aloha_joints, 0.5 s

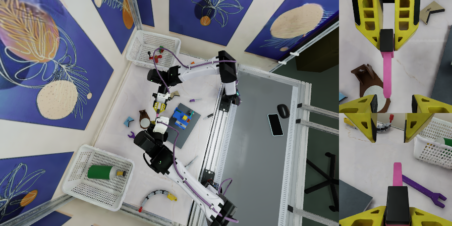R joints 16 117 91 -26 -69 -66, 410 -24 182, -5 96 -29, 96 13 25, 13. L joints -22 100 89 -40 33 55, 384 45 211, 27 -70 -66, -96 -13 -26, 28. Camera 293 115 847, 8 -22 -97, -95 -31 -1
[-0.387, 1.748, 1.545, -0.692, 0.580, 0.964, 0.30, 0.281, 2.046, 1.592, -0.460, -1.210, -1.147, 0.14]

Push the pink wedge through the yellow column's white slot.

[-0.388, 1.736, 1.548, -0.682, 0.570, 0.947, 0.35, 0.279, 2.033, 1.576, -0.448, -1.210, -1.139, 0.00]
